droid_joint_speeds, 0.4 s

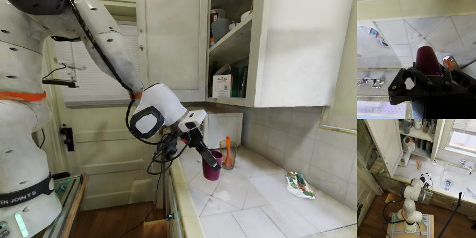R joints -5 10 -12 -146 7 195 -3, 570 -197 141, 58 -23 -78, 36 93 -2, 71. Camera 260 -535 384, 44 88 -18, 90 -44 -1

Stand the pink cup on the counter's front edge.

[-0.13, 0.29, 0.08, 0.06, -0.08, 0.23, 0.14, 0.65]
